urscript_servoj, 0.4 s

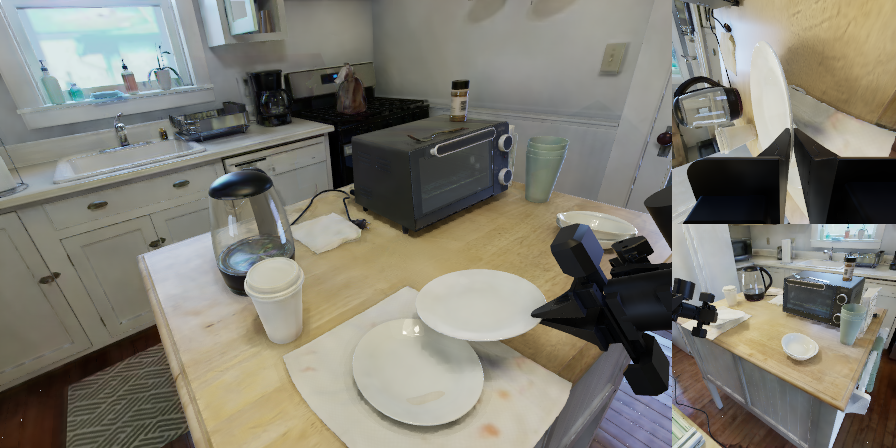R joints 10 90 40 13 -1 90, 410 74 88, 79 15 -59, -59 -9 -81, 1. Camera 297 462 409, 72 -52 -46, -62 -78 -9
servoj([0.1725, 1.5675, 0.6986, 0.2341, -0.0088, 1.5785])
rq_move(251)

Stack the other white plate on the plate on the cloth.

servoj([0.3514, 1.6979, 0.8443, 0.2320, -0.0012, 1.5749])
rq_move(255)
